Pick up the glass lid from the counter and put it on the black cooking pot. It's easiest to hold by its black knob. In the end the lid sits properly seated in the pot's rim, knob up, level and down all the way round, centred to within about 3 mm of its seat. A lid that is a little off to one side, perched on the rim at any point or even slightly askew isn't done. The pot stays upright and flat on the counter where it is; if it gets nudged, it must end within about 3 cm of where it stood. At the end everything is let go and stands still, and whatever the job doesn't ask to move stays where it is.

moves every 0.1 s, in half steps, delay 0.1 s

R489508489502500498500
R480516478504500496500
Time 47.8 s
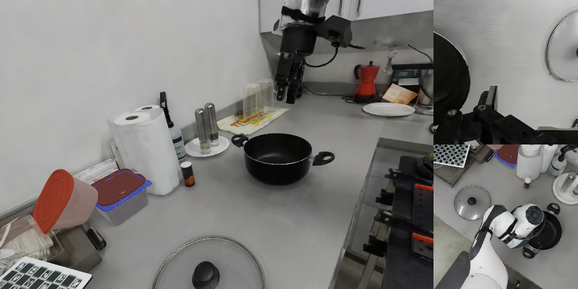C526 R536542375478595480449471419084e641432328

R453534452505500493500
R431550434507502493500
R411566416509502491500
R403574409511502489500
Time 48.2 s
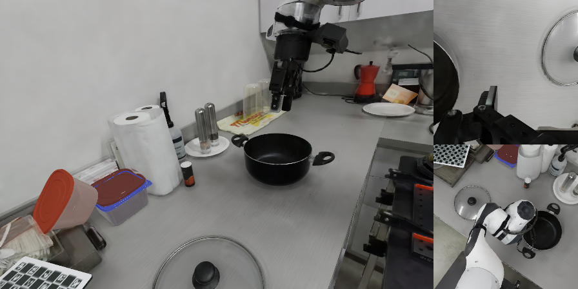C526 R529548366481596482448474418084e635432328

R397578408513502487500
R393578410513504487500
R391578412511504489500
R389578412511504489500
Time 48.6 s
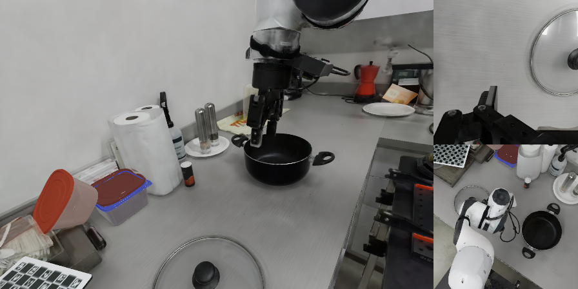C526 R515559351487598488447483417084e622434331

R389578412511504489500
R389580412511504489500
R387582411509504489500
R387586413509504489500
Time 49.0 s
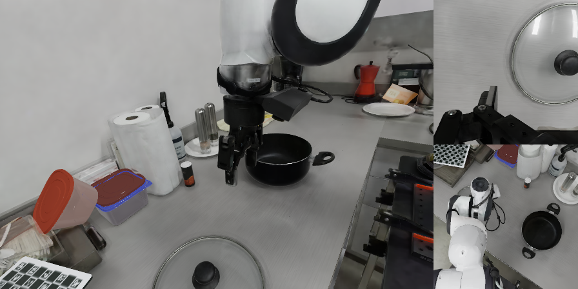C526 R502569336493600493446491416084e605440333

R391594416509504489500
R398600422509504489500
R416602440509504489500
R431598456509504489500
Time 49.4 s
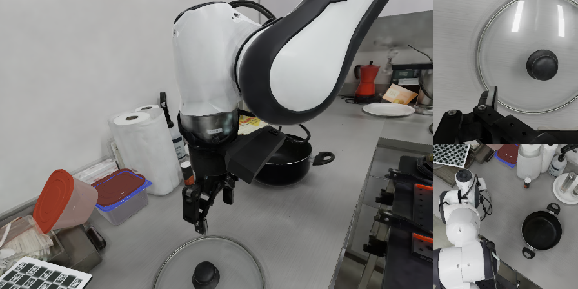C526 R488583322496600496446495416084e589451331

R452582479507504491500
R467566495507504493500
R480538506506502495500
R489516509506502497500
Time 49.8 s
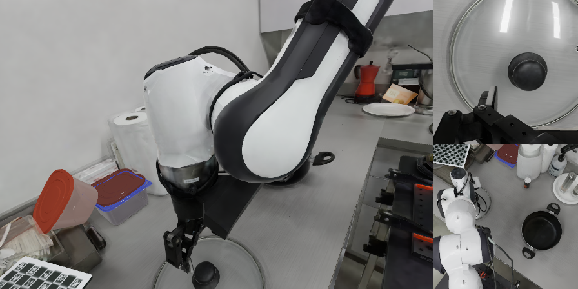C526 R482595318499600498445498416084e579460329

R493500509
R497494506
R501494506
R503496506
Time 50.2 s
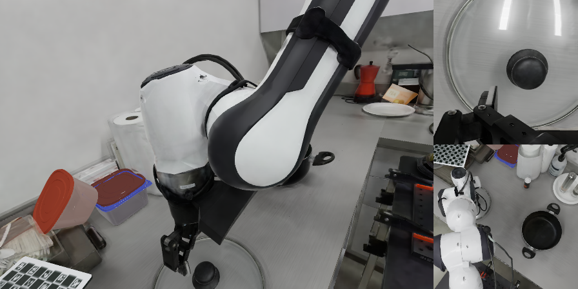C526 R481595318499600498445498416084e577461329

R505498506
R504498504
R502498502
hold
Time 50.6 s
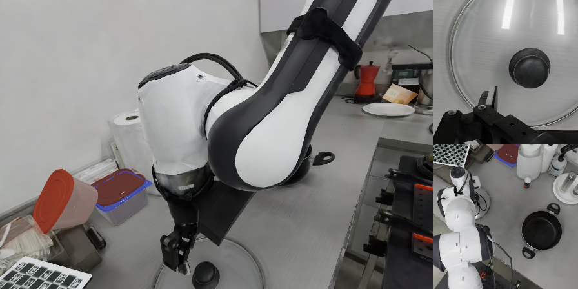C526 R481595319500600500445500417084e577461329

hold
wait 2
R500522502
R498544502
R498544502
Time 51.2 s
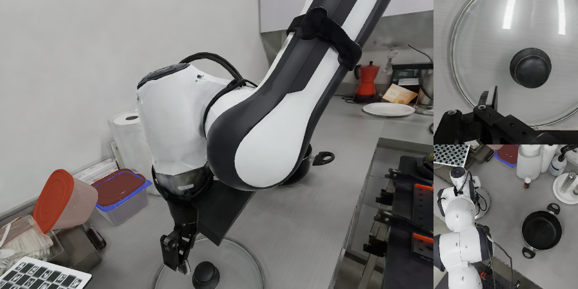C526 R482597319501600500445501417084e577462329

R494554501
R488554497
R484552498
R484548498
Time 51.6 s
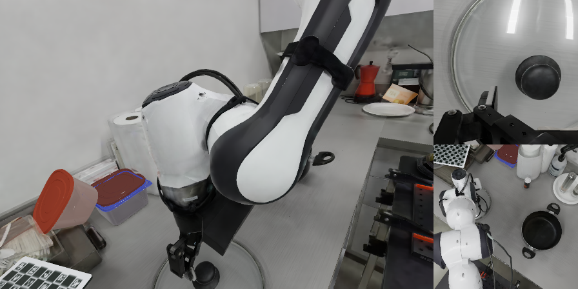C526 R483602320502600501445502417084e575465329

R482542498
R484532498
R484528498
R483526496
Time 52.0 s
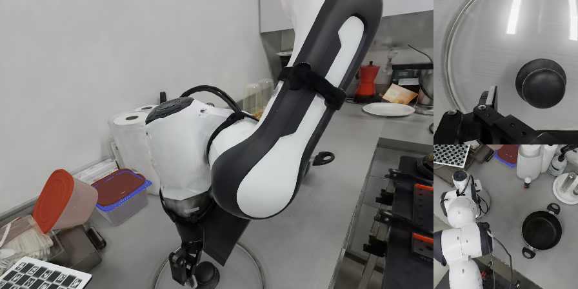C526 R483607320502600501445502417084e573467329

R486528497
R486530497
R486528497
R486522497
